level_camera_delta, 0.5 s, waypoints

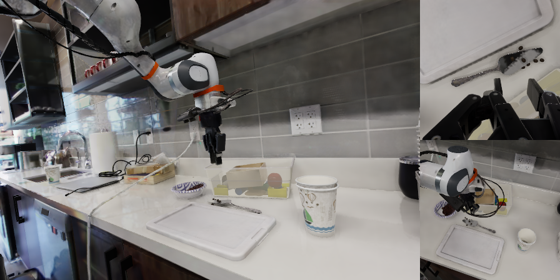R 9 104 700, 2 100 -1, -40 2 91, 35. Camera 268, -1 5 100, 99 11 0

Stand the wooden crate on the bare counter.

R569491641500423503501
